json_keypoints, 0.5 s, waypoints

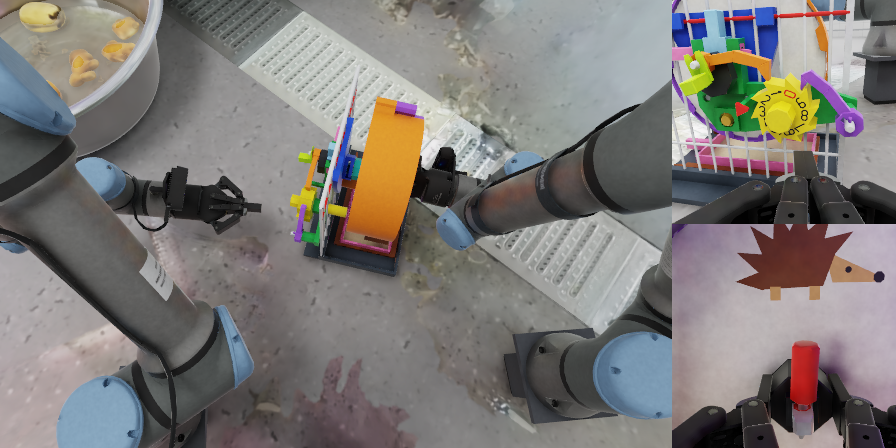R 432 -50 203, 31 95 1, -24 9 -97, 39. L 383 203 165, -10 -99 -14, -99 11 -3, 1. Camera 43 84 973, 34 -6 -94, -8 -100 3
{"right": {"points": [395.0, -164.3, 201.6, 438.8, -52.8, 232.1, 424.8, -47.4, 174.6]}, "left": {"points": [394.9, 321.4, 181.1, 372.6, 204.2, 164.2, 393.2, 202.0, 165.0]}}

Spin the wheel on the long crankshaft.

{"right": {"points": [394.0, -164.4, 201.4, 440.5, -53.9, 243.0, 421.1, -46.4, 163.4]}, "left": {"points": [394.8, 321.4, 181.0, 372.8, 204.2, 164.2, 392.8, 202.1, 164.9]}}
